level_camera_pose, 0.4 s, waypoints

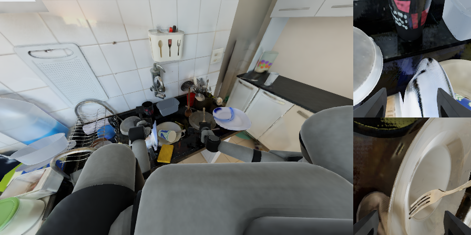R 164 569 441, 3 64 76, 4 -76 64, 59. L -219 482 440, -13 57 81, 99 -1 16, 45. Base. Camera 609, -3 72 70, 100 4 0
R541642360503564576504424564059 L445621360487557581599499516045 B500500500

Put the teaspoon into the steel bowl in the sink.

R539643354498575566497434575060 L445621360488557581599499516046
